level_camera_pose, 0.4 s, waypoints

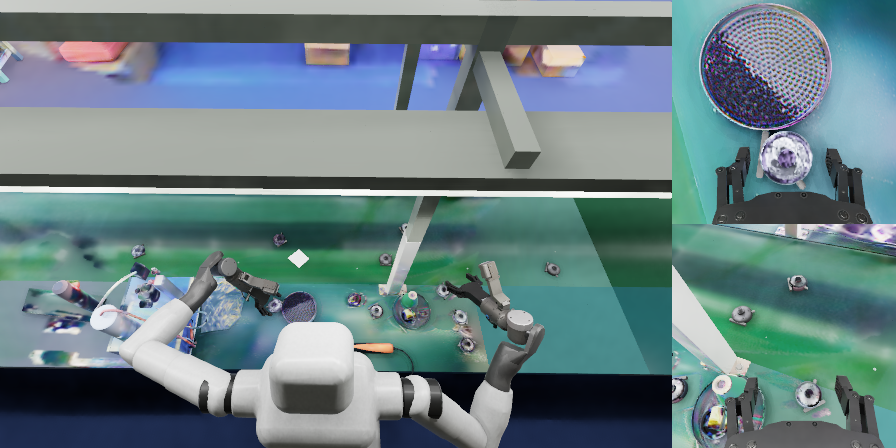R 405 1064 448, -30 57 77, 94 3 35, 72. L -231 1253 431, 54 82 -20, -34 -1 -94, 71. Camera 1282, 0 85 53, 100 0 0
R601766362470557577594503535072 L442813358554582480466499406071

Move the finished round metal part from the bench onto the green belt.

L442816358554582480466499406072
